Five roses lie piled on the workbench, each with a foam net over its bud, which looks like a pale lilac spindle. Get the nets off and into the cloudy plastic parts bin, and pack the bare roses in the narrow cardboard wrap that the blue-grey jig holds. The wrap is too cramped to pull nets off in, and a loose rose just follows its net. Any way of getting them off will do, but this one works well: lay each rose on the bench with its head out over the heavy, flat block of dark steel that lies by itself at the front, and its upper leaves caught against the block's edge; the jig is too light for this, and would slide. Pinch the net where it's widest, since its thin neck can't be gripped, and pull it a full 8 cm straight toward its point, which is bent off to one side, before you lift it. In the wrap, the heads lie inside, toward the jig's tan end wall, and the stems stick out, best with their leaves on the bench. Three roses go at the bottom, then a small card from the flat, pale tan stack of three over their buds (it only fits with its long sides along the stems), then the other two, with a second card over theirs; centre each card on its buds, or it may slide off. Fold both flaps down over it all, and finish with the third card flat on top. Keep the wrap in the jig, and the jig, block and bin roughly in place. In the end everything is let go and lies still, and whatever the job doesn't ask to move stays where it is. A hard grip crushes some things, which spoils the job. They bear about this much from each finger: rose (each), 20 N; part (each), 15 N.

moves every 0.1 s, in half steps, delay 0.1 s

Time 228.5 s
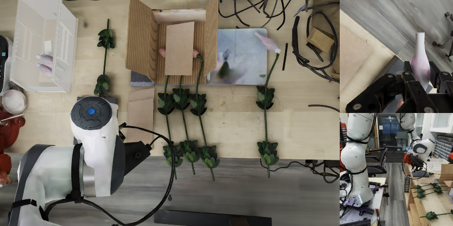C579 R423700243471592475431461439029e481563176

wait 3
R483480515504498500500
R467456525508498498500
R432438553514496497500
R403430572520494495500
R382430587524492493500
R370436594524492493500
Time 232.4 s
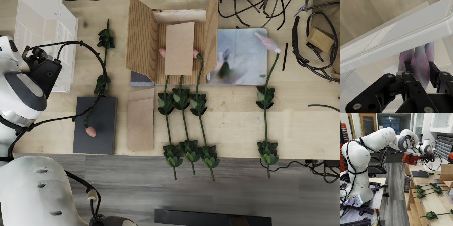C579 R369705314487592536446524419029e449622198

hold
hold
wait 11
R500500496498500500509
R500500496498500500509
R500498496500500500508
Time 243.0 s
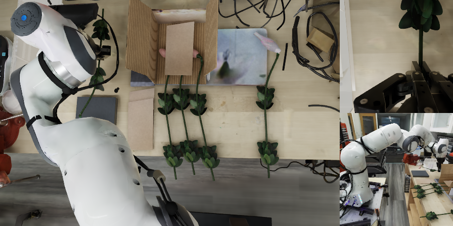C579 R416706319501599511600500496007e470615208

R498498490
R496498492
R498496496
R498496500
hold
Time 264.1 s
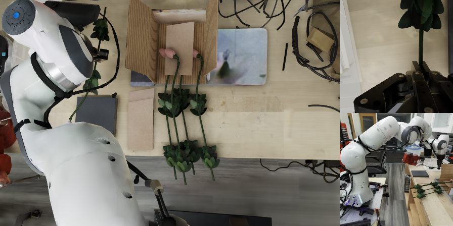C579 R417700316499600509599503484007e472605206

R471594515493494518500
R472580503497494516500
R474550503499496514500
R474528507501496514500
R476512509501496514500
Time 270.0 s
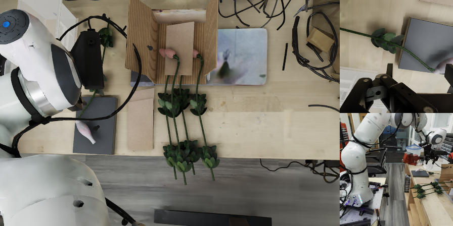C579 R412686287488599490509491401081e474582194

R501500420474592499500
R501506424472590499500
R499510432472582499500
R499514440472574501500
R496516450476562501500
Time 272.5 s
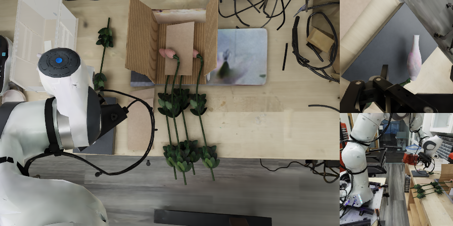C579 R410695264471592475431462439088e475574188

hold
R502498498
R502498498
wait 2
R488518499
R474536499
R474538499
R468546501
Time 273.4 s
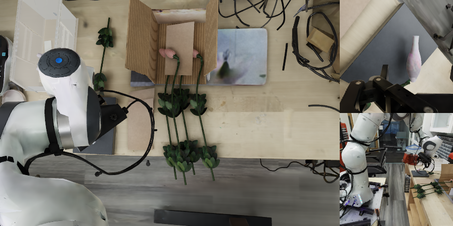C579 R410696264472592474431461439088e475575188

R468548505
R470546507
R474536507
R478530505
R480526505
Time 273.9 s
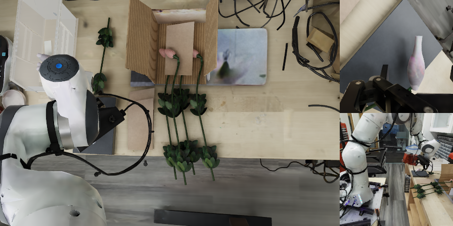C579 R406703263472592473431461438088e472579191

R480522505
R480522505
R480522503
R482522503
R482522503
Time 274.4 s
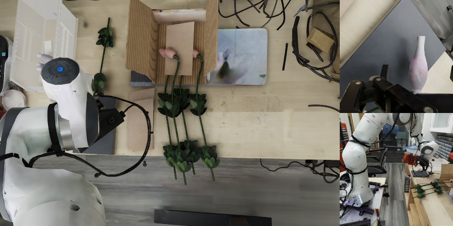C579 R405706262472592473431461438088e471580192

R484516505
R486512505
R486508507
R486506507
R486506507
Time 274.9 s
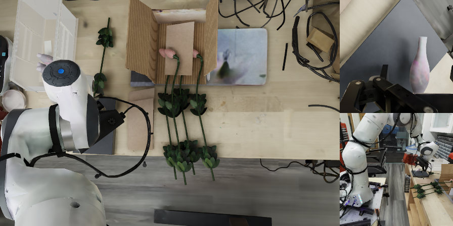C579 R405708262472592473431461439088e471581192

R486506507
R490506504
R494504502
hold
hold
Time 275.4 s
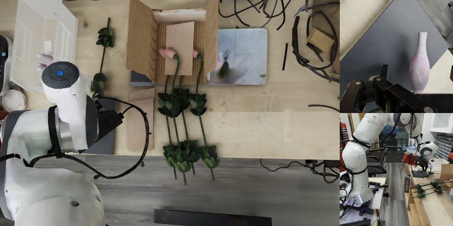C579 R403709262471592475431462439088e470582192

hold
hold
R502498500500498500460
R502498500500498500460
R502498500500498500460
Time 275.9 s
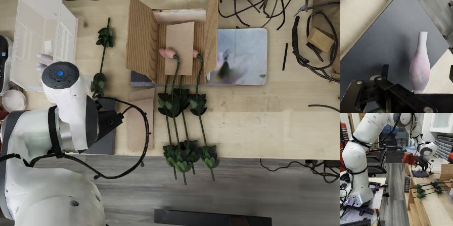C579 R403709263471592475431462439081e470582193

R502498500500498500460
R502498500500498500463
R502498498500498500472
R502498498500498500482
R502500498500498500491
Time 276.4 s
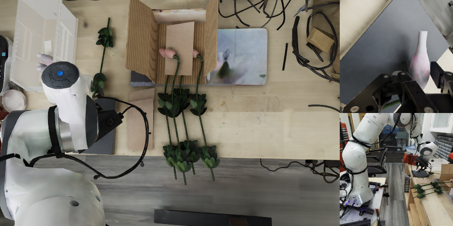C579 R403709263471592475431462439034e470582193

hold
hold
hold
hold
hold
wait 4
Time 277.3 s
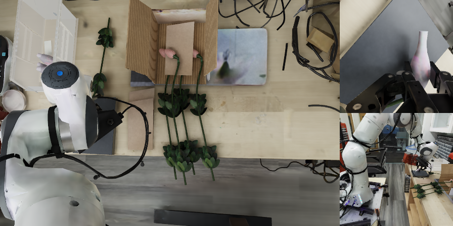C579 R403709263471592475431462438029e470582192

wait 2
R504500498498504500500
R504500498498508500500
R511500487498508500500
R519498475500506500500
R526496463500506500500
R534492456
R546490442
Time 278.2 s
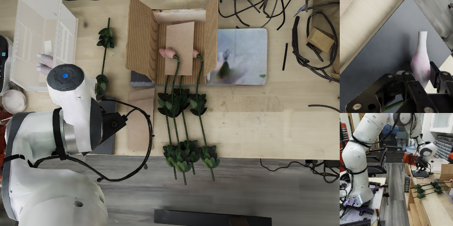C579 R407710260472593474430462439029e472580191

R555488424
R543488426
R548488414
R549486426
R547486438
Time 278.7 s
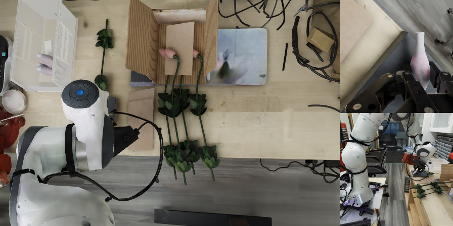C579 R414711251472592473430461440029e475574187

R538482454504504502500
R527476469504506502500
R515448481504506502500
R506422492506506504500
R502430494504504504500
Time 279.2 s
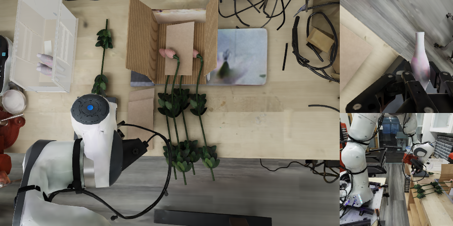C579 R420707244472592474430462439029e478568182

R502446492
R502470490
R502486490500506500500
R502494492498506500500
R500494496500506500500
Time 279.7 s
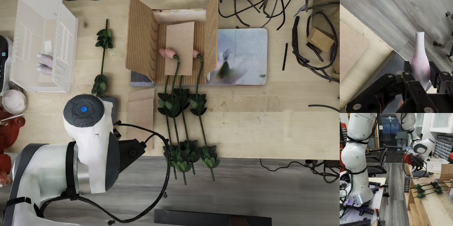C579 R420701244472593475431462439029e479565178

R498492500
R500494502
R500496502
hold
hold
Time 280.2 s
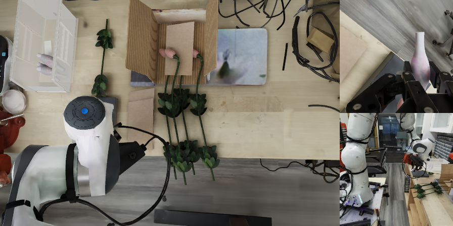C579 R420700243471592475429462440029e480564177

R498502504
R498504504
R498504502
hold
hold
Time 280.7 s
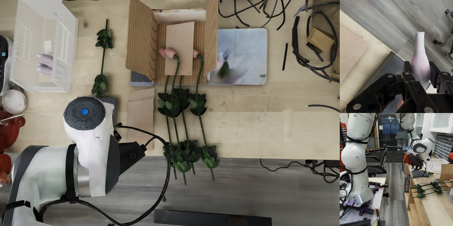C579 R420700243471592475429462440029e480564176

hold
hold
R481480513502498502500
R465458526506498502500
R432440551512496501500
R407430570518494503500
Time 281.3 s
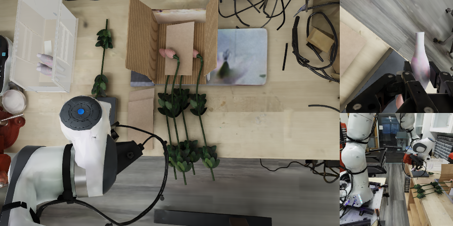C579 R418698245470593477430463440029e479564176

R388428585522492501500
R382434595524492499500
R378444603524492499500
R379456611524490499500
R381466621524490497500
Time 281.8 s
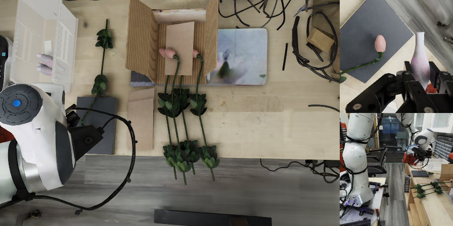C579 R397682258468594490433470432029e474565176

R381470629526490497500
R386476639526492497500
R388478647528492497500
R401492658528490495500
R411502668530490495500
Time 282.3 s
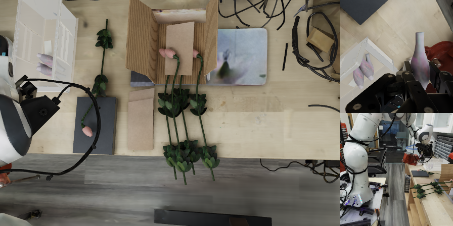C579 R375672278466594505437481425029e465576184

R437534671530488493500
R461562672532488493500
R487586653530486493500
R504598634530484493500
R509600610528484493500
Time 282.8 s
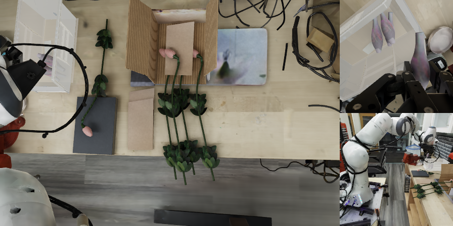C579 R365679305466592521441497419029e456598195

R514596589524486495500
R513590570518488495500
R514586555514490495500
R514578543510492496500
R514574537510492496500
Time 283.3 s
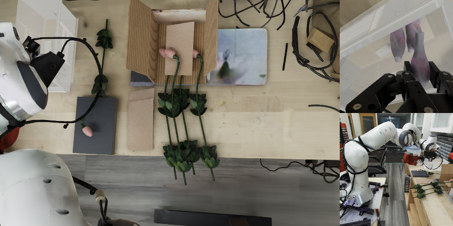C579 R366694313466590526444503417029e454612200

R513552531508492496500
R511532528508494496500
R511516524506494496500
R511506522506494496500
R513506519506494494500
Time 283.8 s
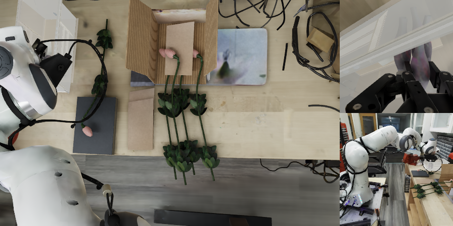C579 R366701315466590528444504417029e454619201

R515510517506494494500
R513512513504494494500
R510510508
R504506504
hold
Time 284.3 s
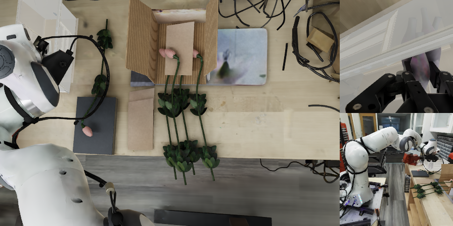C579 R368702318467590529446508416029e454621201

R498496496
R498496496
R498498496
R498498494
R500500496
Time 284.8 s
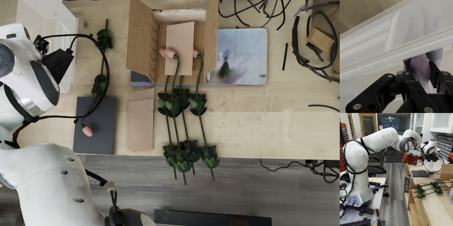C579 R368702318467590529447508416029e454622201

hold
hold
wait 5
R502500498498500500509
R502498498498500500509
R500498498498500500508
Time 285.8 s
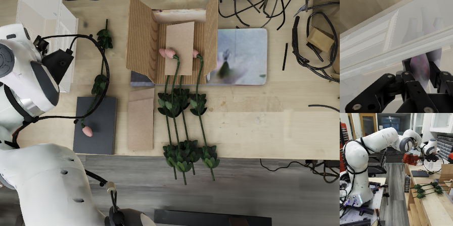C579 R368702317467590529447508416034e454622201

hold
hold
hold
R500496502
R500496502
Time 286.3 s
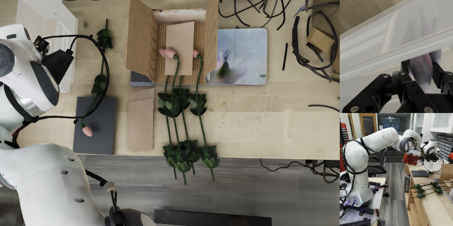C579 R368702317468590528447507416039e454622201

hold
hold
R504470496
R508440492
R515404487504488494500
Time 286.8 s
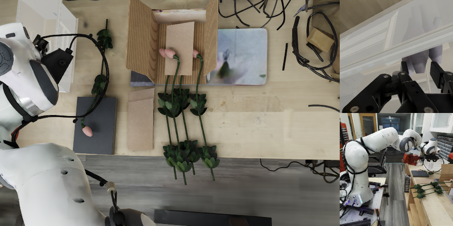C579 R368700318467590528447507416039e454621201

R525380479505476488500
R537384476509452476500
R545396476510432464500
R559424479512418457500
R565446485514410457500
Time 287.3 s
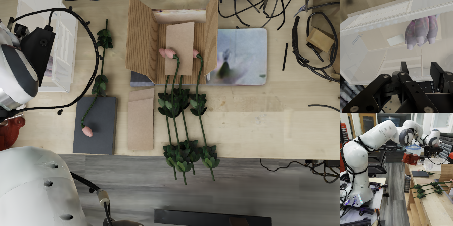C579 R372679316471592526471517406039e457608200

R576470493512406459490
R584486496512404461490
R590504498510402464492
R592516496509402466500
R594532492507402468500
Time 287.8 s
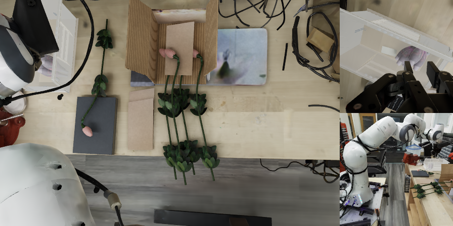C579 R387673315482597518535524410029e462602201

R594542488505400468500
R589554484503400470500
R585562484501402470500
R573566483499410474500
R561568485499418476500
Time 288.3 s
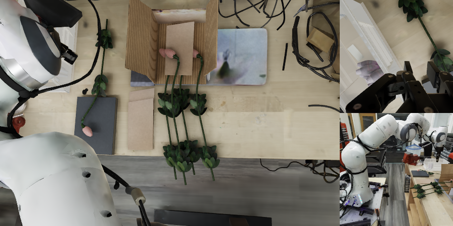C579 R404681315492599512586513450029e468600203

R548566488497428480500
R538566490497438484500
R524568495497456488500
R514572501498470494500
R504558504500482498500
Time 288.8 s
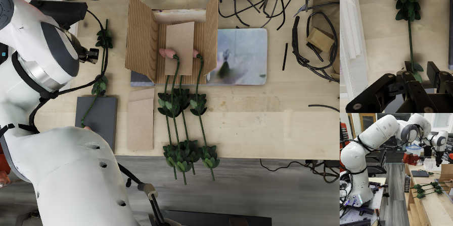C579 R414691313501600508599500488029e471601204

R498540506502490500500
R494524510
R493514512
R491512512
R493512512
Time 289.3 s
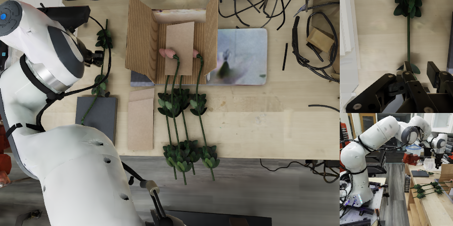C579 R415696312502600507600498494029e471603205

R492512510
R496512506
R498508504
R500504502
hold
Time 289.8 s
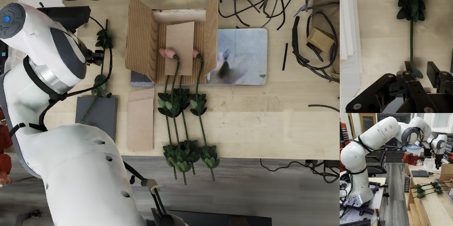C579 R414698313501600509600500494029e471604206

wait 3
R498524506
R499550514
R499576520
R497592524
R495596524
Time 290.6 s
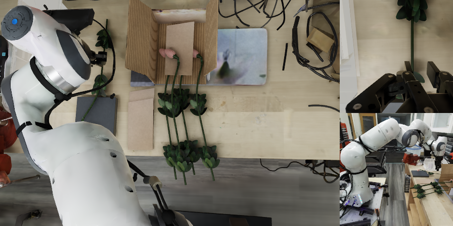C579 R414704314501600508600500494029e471608207

R493590522
R493560518
R491532516
R491508514
R493496512
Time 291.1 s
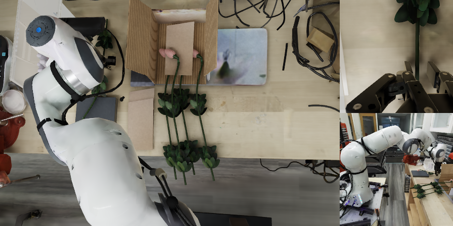C579 R415718315500600507600501494029e470618209

R494494508
R496498504
hold
R500504500
R502504498
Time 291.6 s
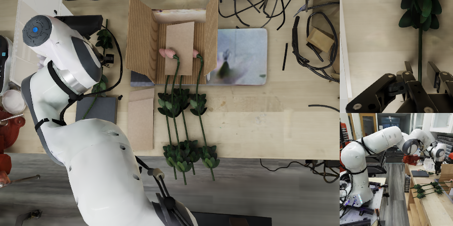C579 R413717317500600510600500495029e469620209

R502502498498502500478
R502500498498502500478
R502498498498502500480
R500498498498502500490
hold
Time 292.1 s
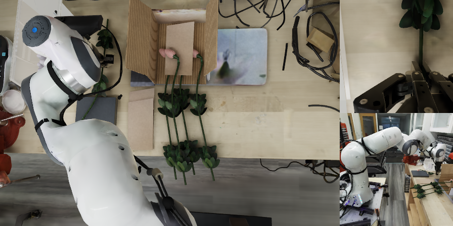C579 R414717317501600509600499495008e468621209

hold
R496500498
hold
hold
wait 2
R500486504
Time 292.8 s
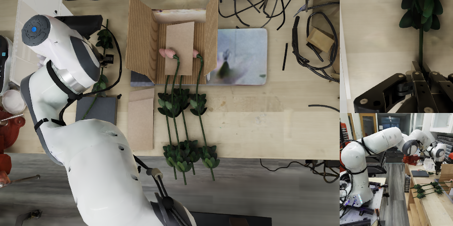C579 R414717317501600509600499494007e468621208

R500472510
R500442510
R500420508
R500434504
R500454498
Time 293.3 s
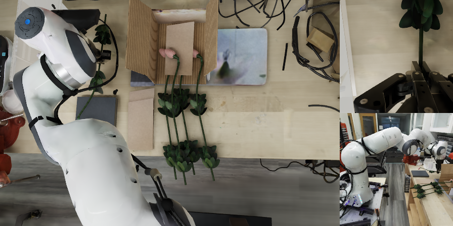C579 R414709319501600509600500493007e468620208

R502474494
R502490492
R502494492
R502494492
R502494492
R502494492
R504494494
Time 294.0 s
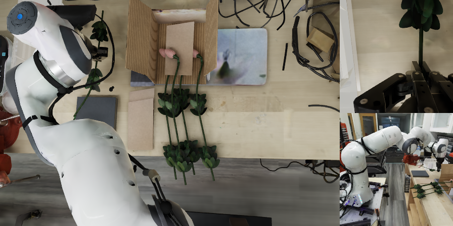C579 R413706319501600509600499493007e468619208

R504494494
R506496498
R504500498
R504502500
hold
